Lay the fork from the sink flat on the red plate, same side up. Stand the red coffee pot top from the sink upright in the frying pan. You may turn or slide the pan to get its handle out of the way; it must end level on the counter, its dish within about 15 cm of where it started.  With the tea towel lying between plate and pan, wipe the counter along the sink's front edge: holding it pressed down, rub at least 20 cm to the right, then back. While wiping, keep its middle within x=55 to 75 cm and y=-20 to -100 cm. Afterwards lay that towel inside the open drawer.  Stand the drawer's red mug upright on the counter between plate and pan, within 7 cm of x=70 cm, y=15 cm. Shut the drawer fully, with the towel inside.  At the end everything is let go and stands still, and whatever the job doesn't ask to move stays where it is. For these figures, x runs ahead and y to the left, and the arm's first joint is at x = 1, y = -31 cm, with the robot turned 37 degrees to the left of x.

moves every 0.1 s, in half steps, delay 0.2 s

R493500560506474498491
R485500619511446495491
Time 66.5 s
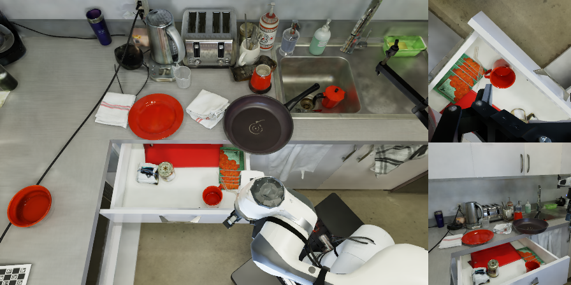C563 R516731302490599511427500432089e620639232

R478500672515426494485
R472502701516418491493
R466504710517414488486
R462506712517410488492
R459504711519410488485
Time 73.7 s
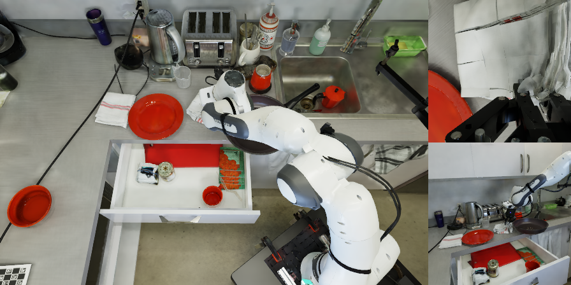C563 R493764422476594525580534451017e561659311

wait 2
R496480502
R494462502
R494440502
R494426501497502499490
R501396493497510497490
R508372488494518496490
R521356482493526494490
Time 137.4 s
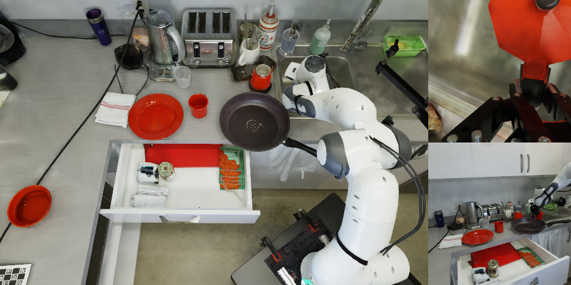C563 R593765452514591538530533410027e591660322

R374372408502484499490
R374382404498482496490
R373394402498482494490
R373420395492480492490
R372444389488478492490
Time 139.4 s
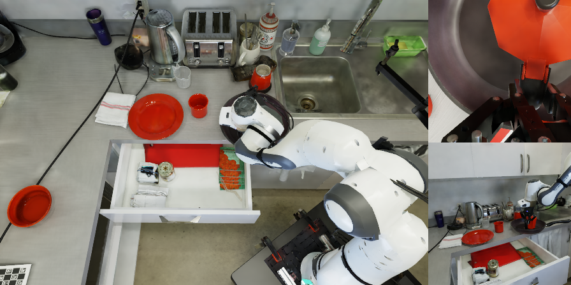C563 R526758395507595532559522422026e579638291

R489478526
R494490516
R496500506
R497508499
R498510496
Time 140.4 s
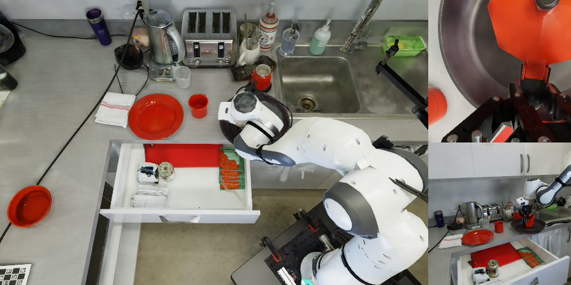C563 R525754399506594534559524423026e579639291

hold
hold
hold
R517494484
R534488473
R542490465
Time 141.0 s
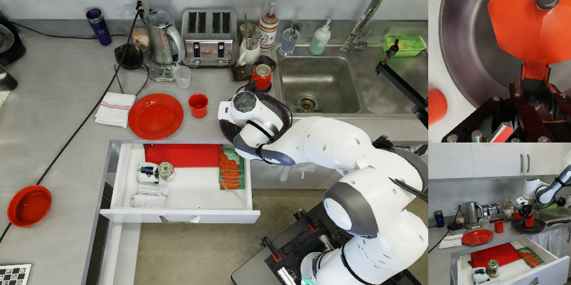C563 R525754400506594534559524423026e579638291

R546492459
R536500463
R526510469
R516518476
R511526485
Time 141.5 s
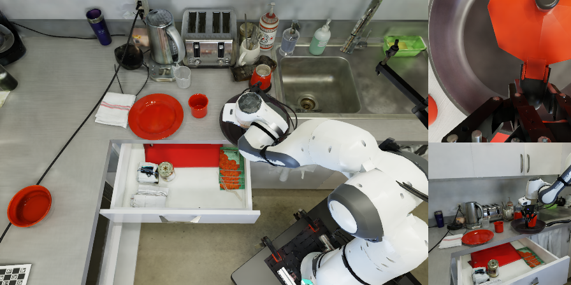C563 R530755396508594532559522422026e580637289

R509530490
R508534494
R506526498505500502490
R504518500505502502490
R503508501505502502490
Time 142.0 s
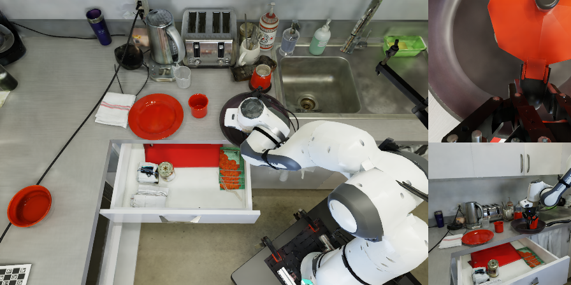C563 R531760394507595532560521423026e581638290

R503502501507502501490
R501500502508502503490
R501500502508502503490
hold
R502502495
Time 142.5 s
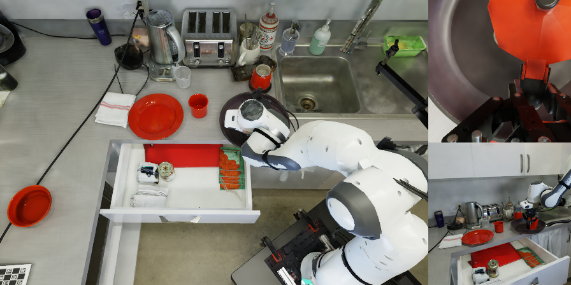C563 R531761395507594533560523423026e580638291

R499500494500500500523
R499498494500500500523
R498496496500500500523
R501496497500500500516
R503500497500500500507
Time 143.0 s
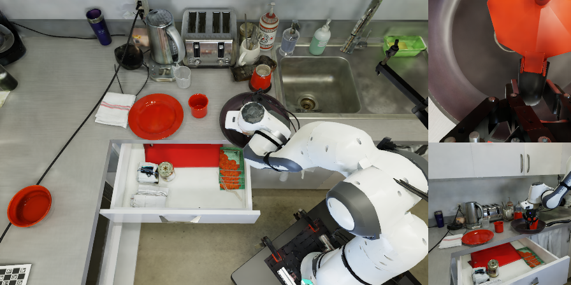C563 R531761395506594535559525423042e580638290

R505502496
R505504496
R503504497
hold
hold
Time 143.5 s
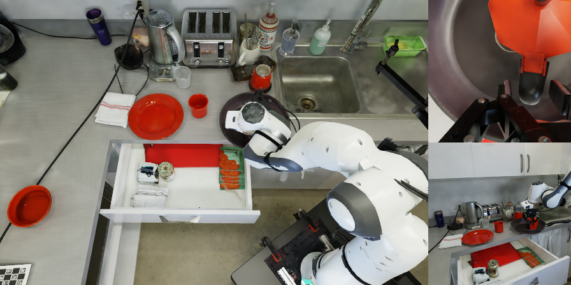C563 R532761394506594535559524423049e581638290

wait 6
R499462494
R498424486
R527404502496506502500
R555400516495512504500
R595416549492518508491
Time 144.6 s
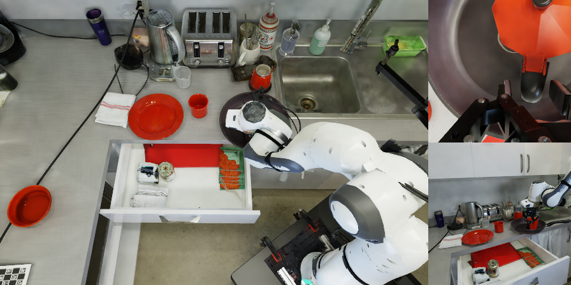C563 R532754395506593536558526423049e583636287

R625434579491524510491
R643450602489526511488
R645458612488528514500
R635476614488526514492
R625492616488524514500
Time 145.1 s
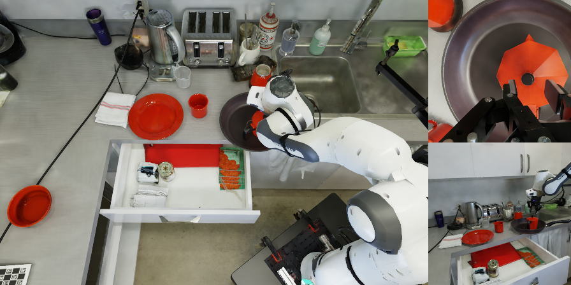C563 R556739407505594534542529414035e589634284

R613538613488522512500
R605578610488518512500
R600616607489516509500
R598638608489514509500
R600646612493514509500
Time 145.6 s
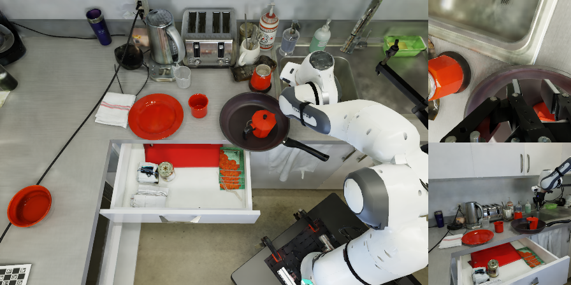C563 R582742423503596529524527407031e591639295

R601648614496514510500
R602648613496514510500
R602646611496512510500
R596646609498508510500
R592648609499506509500
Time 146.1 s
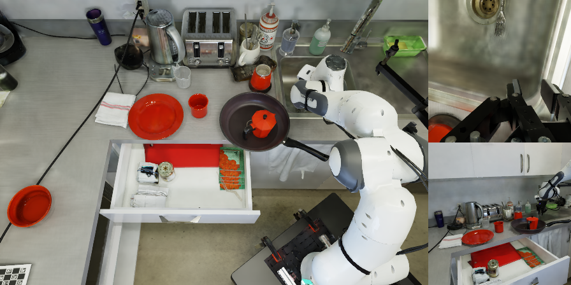C563 R605766437503597525510524404031e594653316

R590650605499502509500
R589652601499502509500
R590654599499500509500
R591656596500500511500
R556618576500498511500
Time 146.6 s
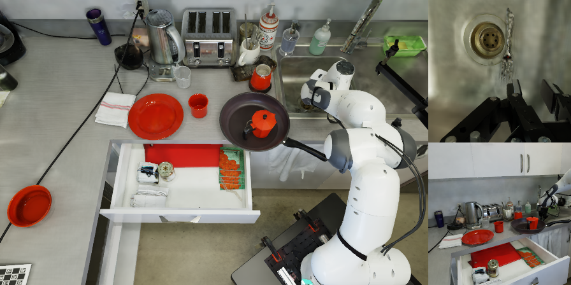C563 R626790451503597524505523403031e602675331

R526580556500498511500
R497544538500496511500
R479520528499496509500
R477512518498494510500
R481516510498496510500
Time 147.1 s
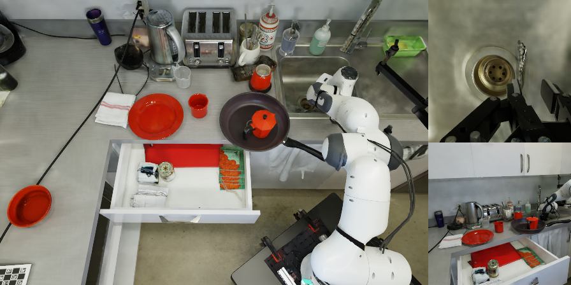C563 R635802459503597524503524403031e608693338

R489516509499496507500
R497514508
R502506506
R503500503
R501496502
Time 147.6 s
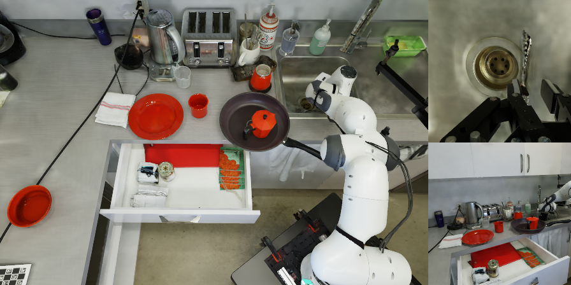C563 R633805460499597523504523403031e608696339

R498494501
R497496499
R497498497
R498500496
R500500496
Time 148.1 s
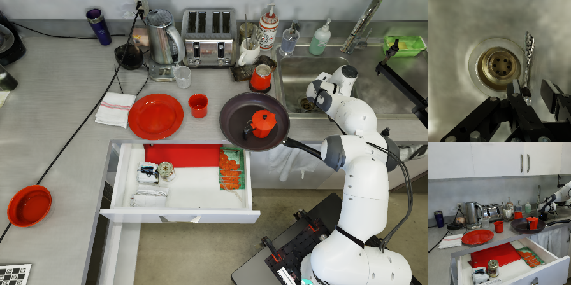C563 R633804461499597523504523403031e609697339

R500500496
R500500496
R500500496
R500500496
R500500496
R500498496
R500498496
R498498496
R499496498
R499496498
R499494498
R499496498
R500496500
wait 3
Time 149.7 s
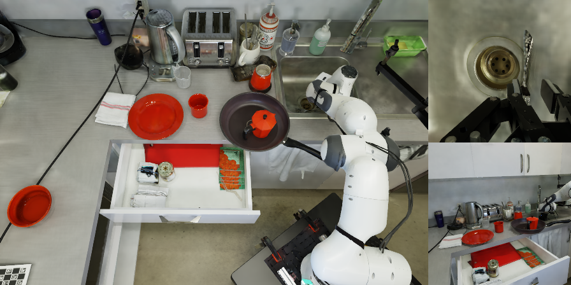C563 R632804461498597523504523403031e608697339

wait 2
R498534505
R493568509
R491588515502500499496
R492600523
R495590530
R500576535506502499500
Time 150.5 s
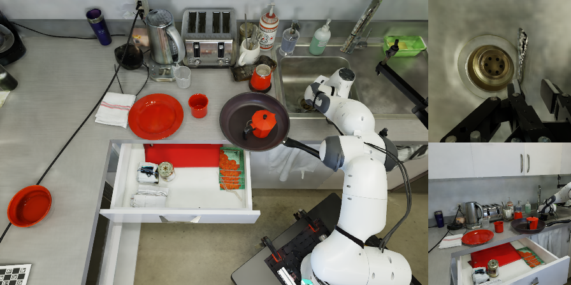C563 R631812459498598521505521402027e608701340

R501554534506504499500
R503540533506504499500
R505528528506504499500
R506524525
R507520521
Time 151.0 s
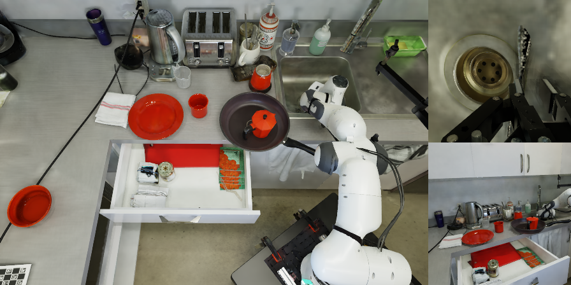C563 R630822461499598522505522403027e608711340

R508516518
R508514514
R507514512
R507510512
R506502515
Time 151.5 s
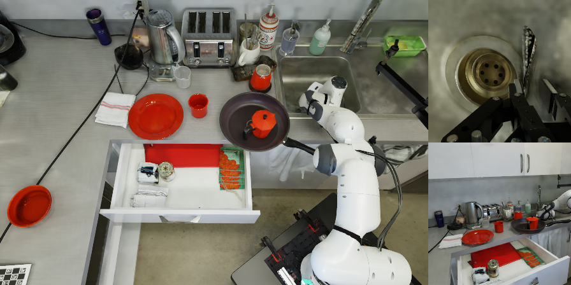C563 R630824461499597522504522403027e608715340

R504502514
R503502512
R502502510
R501502508
R501502506
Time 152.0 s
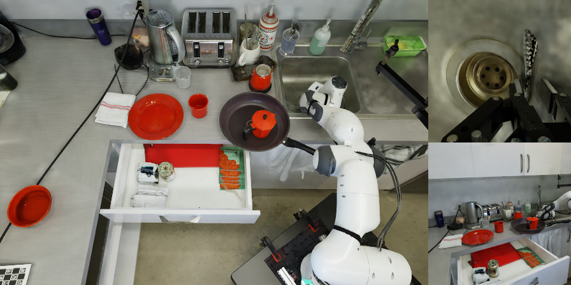C563 R631824462499597523504523403027e609717340

R500502504
R500502504
R500502504
R500504504
R500504504
R500506504500498500492
R500506504500498500492
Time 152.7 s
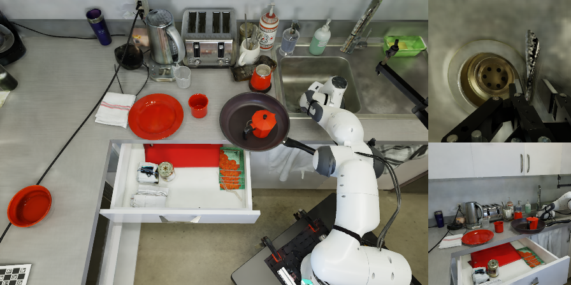C563 R631824463499597523504523403027e609718340

R500508504502500499488
R499500503502500499495e500496500
R499500503502500499482
R499500503502498499487
R499500503502498499489
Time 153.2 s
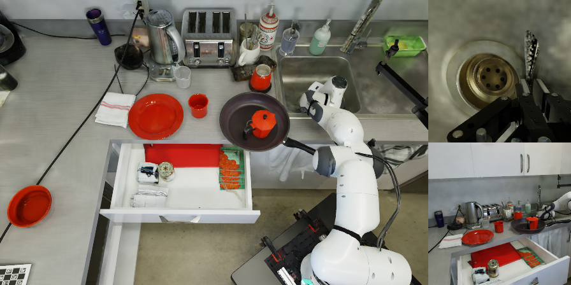C563 R631824463499597522504522403011e609718340

R496492502503498501494
R496492502503498501494
R496492502503498501494
R496492502
R496492502
R496492502
R496492502
R496492500
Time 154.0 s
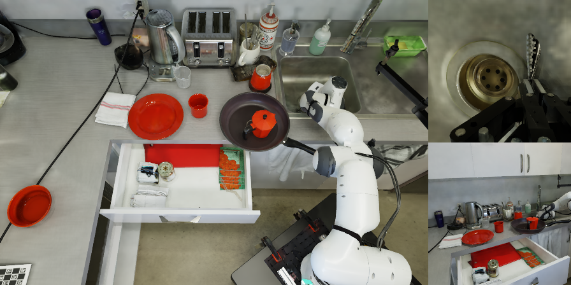C563 R631824463499597523504523403006e609718340

R496492500
R497492499
R497492497
R497492497
R497492497
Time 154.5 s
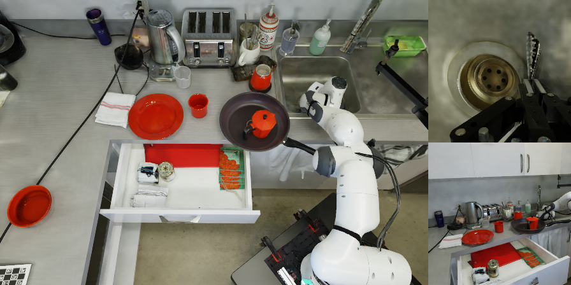C563 R631824463499597523503523403006e609717340

R497492497
R497492497
R497462497
R495432498
R487394490
R476360484
R455328465
R436310447499494503494
R425302430499494503494
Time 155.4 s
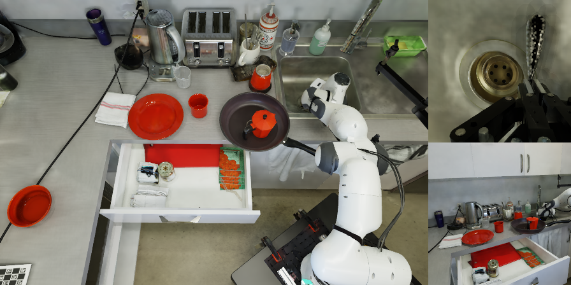C563 R631812463499597525503525403006e607705339

R421302416499494503494
R411312409499494503494
R405320405501494502494
R387336407503492501494
R373346411505492502494
